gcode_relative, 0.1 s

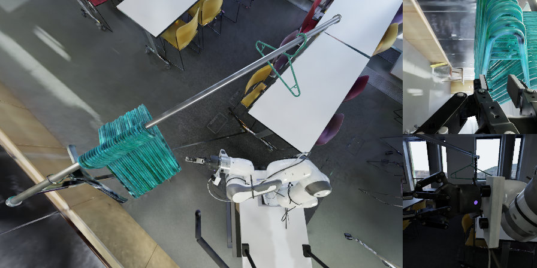R 735 -271 647, 99 -14 1, -1 -1 100, 30. Camera 665 -274 1329, 0 -19 -98, -100 -1 0

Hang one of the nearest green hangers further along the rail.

G91 G1 X1.3 Y0.9 Z0.1 A0.0 B0.0 C0.0 S30.5
